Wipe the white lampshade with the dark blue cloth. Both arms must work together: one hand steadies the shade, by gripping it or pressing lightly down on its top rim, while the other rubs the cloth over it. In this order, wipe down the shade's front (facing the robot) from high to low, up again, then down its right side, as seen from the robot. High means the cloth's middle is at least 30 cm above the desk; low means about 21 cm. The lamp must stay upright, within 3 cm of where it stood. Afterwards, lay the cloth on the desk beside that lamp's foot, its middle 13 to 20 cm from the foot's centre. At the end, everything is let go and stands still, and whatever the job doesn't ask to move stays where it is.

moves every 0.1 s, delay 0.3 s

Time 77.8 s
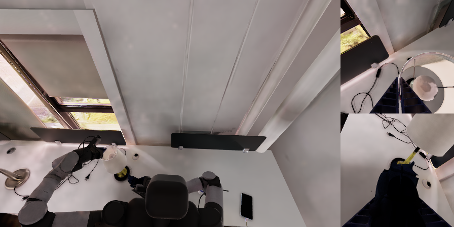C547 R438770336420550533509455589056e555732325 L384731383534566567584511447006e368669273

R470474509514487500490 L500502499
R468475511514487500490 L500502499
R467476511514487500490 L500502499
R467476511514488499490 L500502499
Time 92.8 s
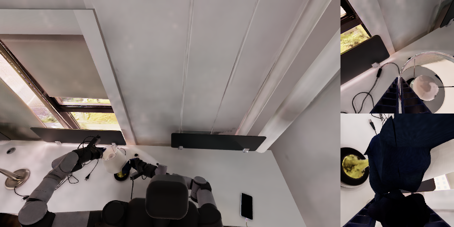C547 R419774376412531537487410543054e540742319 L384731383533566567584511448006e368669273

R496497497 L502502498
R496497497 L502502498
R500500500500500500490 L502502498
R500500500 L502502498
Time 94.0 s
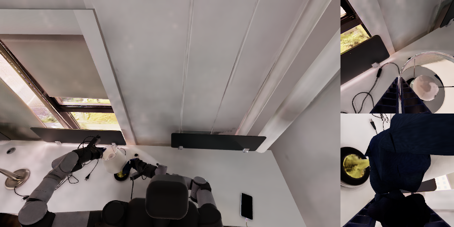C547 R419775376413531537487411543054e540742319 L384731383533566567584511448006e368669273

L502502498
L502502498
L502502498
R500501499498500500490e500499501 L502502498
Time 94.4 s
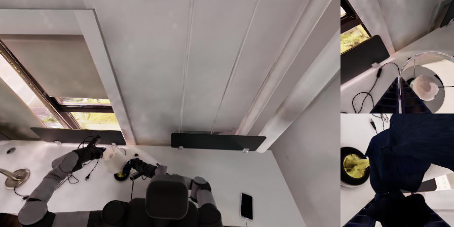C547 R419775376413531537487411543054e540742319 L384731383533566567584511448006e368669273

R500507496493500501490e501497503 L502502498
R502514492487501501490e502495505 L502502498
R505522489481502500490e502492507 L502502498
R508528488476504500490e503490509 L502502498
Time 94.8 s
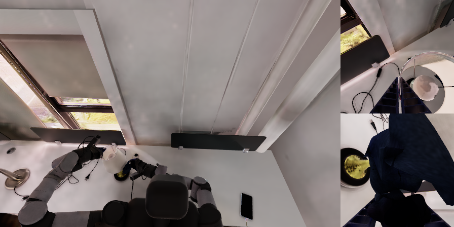C547 R419776375412531537487412546054e540742319 L384731383533566567584511448006e368669273

R511531488473506499490e503488510 L502502498
R515534488470508498490e503487511 L502502498
R519533489469510498490e504485511 L502502498
R523533491470512497490e505485511 L502502498
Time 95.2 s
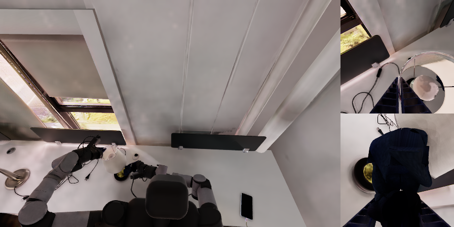C547 R421786369413541528493434575054e541738322 L384731383533566567584511448006e368669273

R525530493471513496490e504485510 L502502498
R525526496474513496490e503486509 L502502498
R524521499477513496490e503487508 L502502498
R521517500481512496490e503489506 L502502498
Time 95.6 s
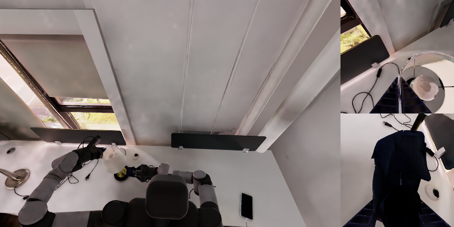C547 R429799364419555520507476597054e542732326 L384731383533566567584511448006e368669273

R517512501487510497490e502491505 L502502498
R511508501493506498490e501495503 L502502498
R505504501498502499490e500498501 L502502498
R502501501 L502502498
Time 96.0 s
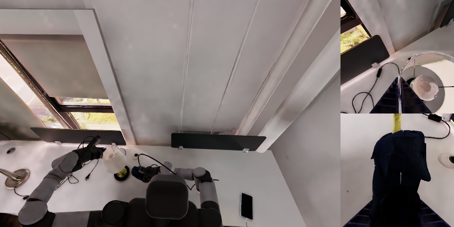C547 R437806363424563517524503597054e543728329 L384731383533566567584511448006e368669273

R501501502 L502502498
L502502498
R501500501 L502502498
R501500501 L502502498
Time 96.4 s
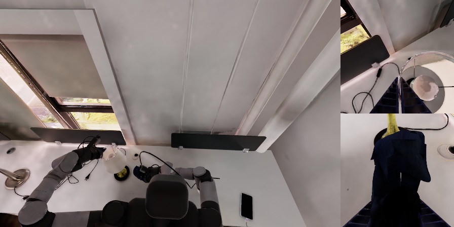C547 R438807363425564517526505596054e544727329 L384731383533566567584511448006e368669273

L502502498
L502502498
L502502498
L502502498
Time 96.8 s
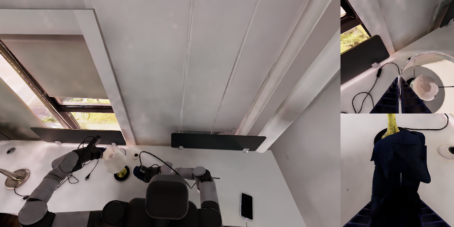C547 R438807363425564517526505596054e543727329 L384731383533566567584511448006e368669273

R501506501 L502502498
R501512501 L502502498
R501516499 L502502498
R500516499 L502502498
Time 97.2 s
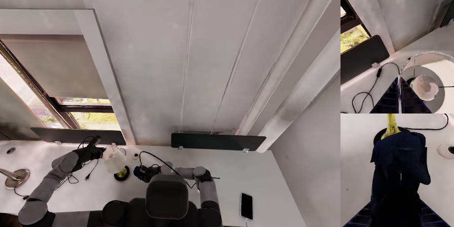C547 R438807363425564517526505597054e543728329 L384731383533566567584511448006e368669273

R500516499499500500490 L502502498
R501515499 L502502498
R501509500499500500540 L502502498499501500539
R500503500499500500540 L502502498499501500539
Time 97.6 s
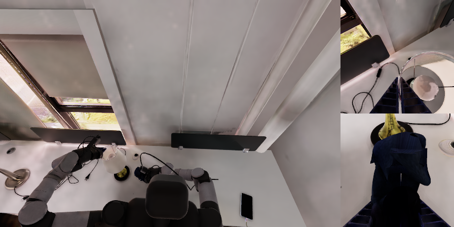C547 R438813363425564516525505597054e541730328 L384731383533566567584511448006e368669273

R499499500500500500537 L501499501500500500530
R499500499500500500518 L501498502501500500510
R499500498500500500505 L501498502
hold
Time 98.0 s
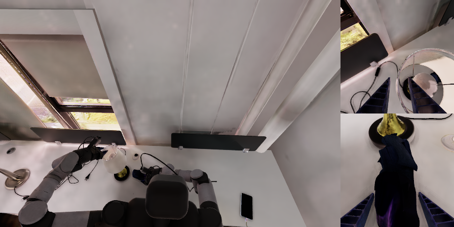C547 R439816364425564516525505597093e540732327 L384732382534567566584510447043e368669273

hold
hold
R506488498 L497489494
R514476497 L494480488
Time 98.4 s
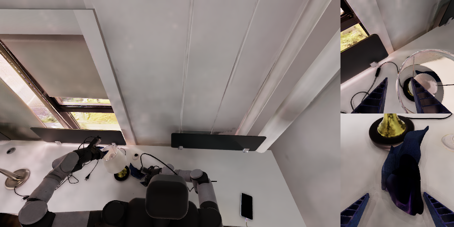C547 R438816363425564516525505597097e541731327 L384732383534567566584511447044e368669272

R520465496 L490470483
R522461492 L490467480
R521457493 L488464480
R521456493 L489465479
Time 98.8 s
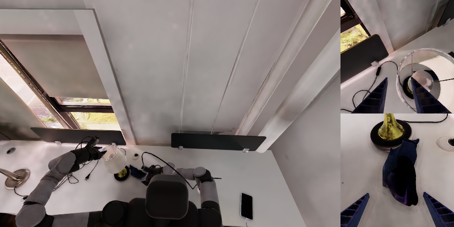C547 R444808362426565516526505596097e548726329 L382726378534567566584510446044e369668268

R519461495 L490469482
R516467496 L491473485
R508482497 L495485492
R501493499 L497494498e498504499
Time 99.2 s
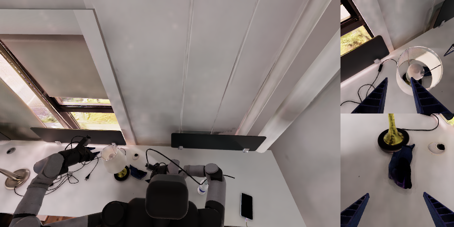C547 R453791360425565516526505597097e561717331 L378712370534567566584511447044e370667262

Le498505501
hold
hold
hold
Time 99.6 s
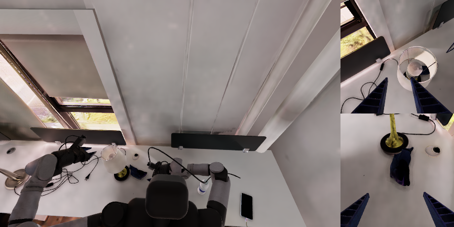C547 R456787359425564516525505597097e565714331 L377708368534566567584511447044e370667259

hold
hold
hold
R497505501
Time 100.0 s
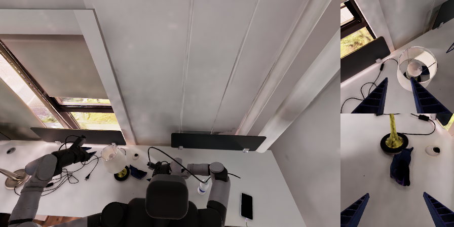C547 R455787359425564516525505597097e565714331 L377708368534567567584511447044e370667259

R493509502
R492512503
R493513503
R493514504
R496510502
R496510502
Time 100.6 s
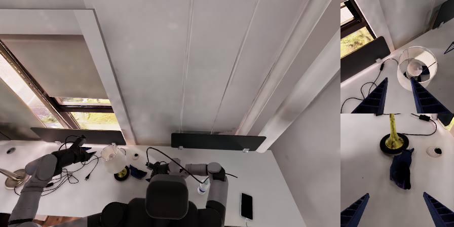C547 R452790360425564516525505597097e561716331 L377708368534566567584511447044e370668259

R494512503
R492514503
R493513503
R493513503
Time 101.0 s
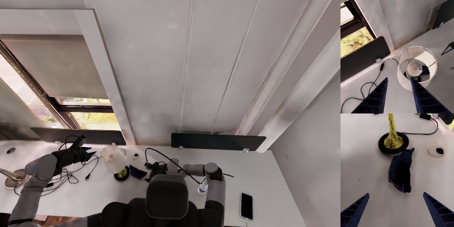C547 R449794361425564516525505597097e557718331 L377708368534566567584511447044e370668259

R493514503
R493514504
R495510503
R496510503500500500506
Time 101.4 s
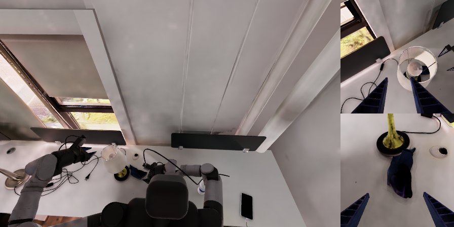C547 R445798363425564516525505597097e553721331 L377708368534566567584511447044e370668259

R494512503500500500506
R494515503
R494514503
R494514503
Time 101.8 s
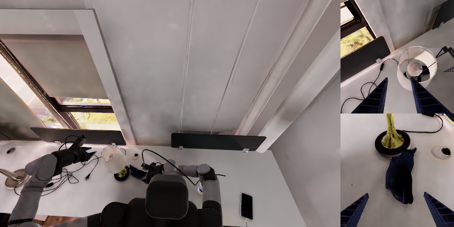C547 R442802364425564516525505597102e548723331 L377708368534566567584511447044e370668259

R493514503
R494514503
R497511503
R497511503
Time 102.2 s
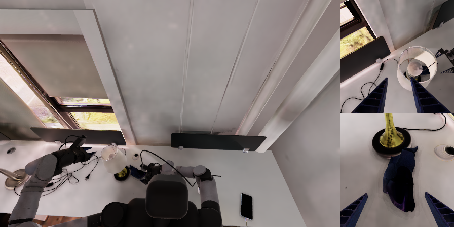C547 R438807365425564516525505597103e543726330 L377708368534567567584511447044e370668259

R495513503
R495514502
R496514503
R496515503
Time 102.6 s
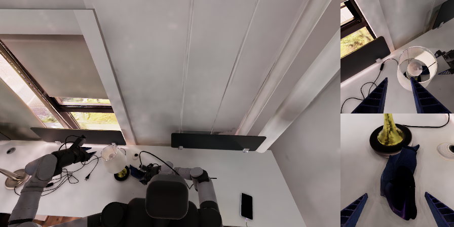C547 R437811365425564516525505597103e539729328 L377708368534567567584511447044e370668259

R498511502
R501505502499501500460
R502501501500501500460
R501501500500501500460
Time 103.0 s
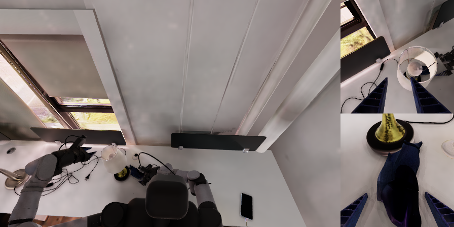C547 R434816366425564516525505597103e535733325 L377708368534567567584511447044e370668259

R501501500500499499470
R501501500500499499481
R501501501500501500486
R501501500500500500486
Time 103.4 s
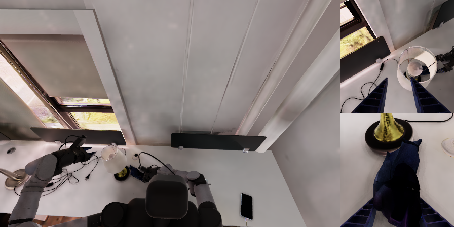C547 R434817366425564516525505597057e534734325 L377708368534567567584511447044e370668259

R501501500500500500486
R507500500
R512500499
R510500499
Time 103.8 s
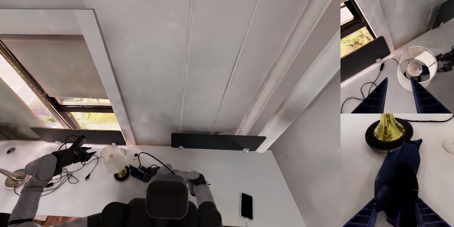C547 R434817366425564516525505597055e534734325 L377708368534567567584511447044e370668259

R509500498
R512499498
R514500499
R508500499
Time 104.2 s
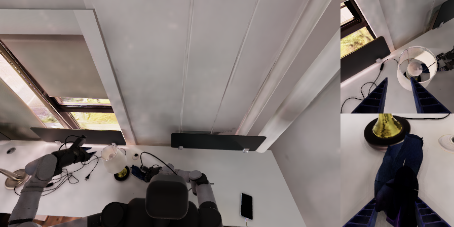C547 R439816366425564516526505596055e539733326 L377708368534567567584511447044e370668259

R508500498
R512499498
R509500499
R502499499500499500540
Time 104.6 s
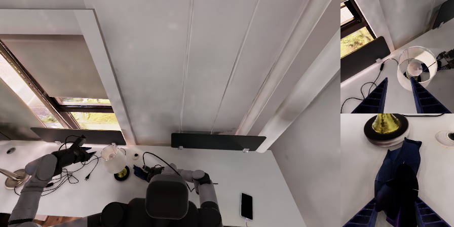C547 R443816366425564516526505597055e543733326 L377708368534567567584511447044e370668259

R499499499500499500540
R499499500500500500539
R499499500500500501519
R499499500500500501507
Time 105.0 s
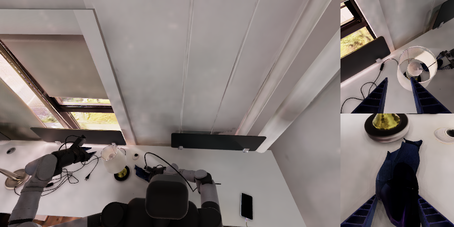C547 R446816365425565516525505597084e546732326 L377708368534567567584511447044e370668259

hold
hold
hold
R506488499
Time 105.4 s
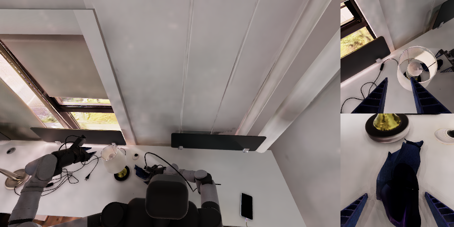C547 R446816365425564516525506597102e546733326 L377708368534567567584511447044e370668259

R512476498
R517465496
R518461492
R519459492
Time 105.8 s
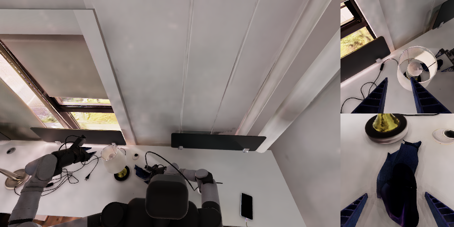C547 R448812366425564517526506596103e550728328 L377708368534567567584511447044e370668259

R519459492
R517462494
R514467495
R507482496
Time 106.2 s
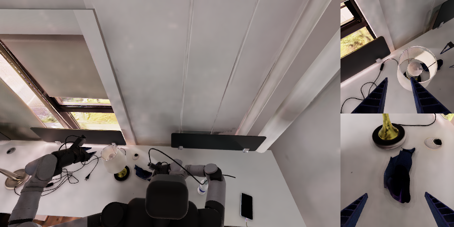C547 R457796364425564516526506596103e562717330 L377708368534567567584511447044e370668259

R501494498
R500500498
hold
hold
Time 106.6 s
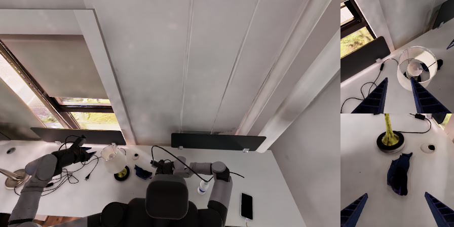C547 R460787363425564516525505597103e568711330 L377708368534567567584511447044e370668259

hold
hold
hold
hold
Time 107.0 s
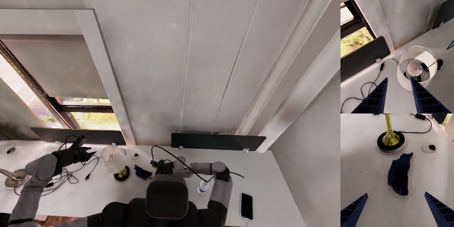C547 R460787363425564516525506597103e568711330 L377708368534567567584511447044e370668259

hold
hold
hold
hold
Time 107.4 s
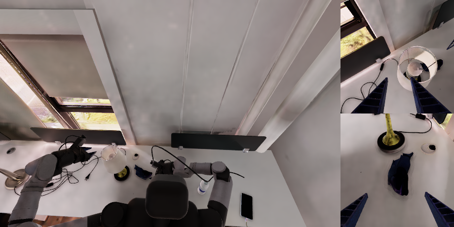C547 R460787362425564516525506597103e568711330 L377708368534567567584511447044e370668259

hold
hold
hold
hold
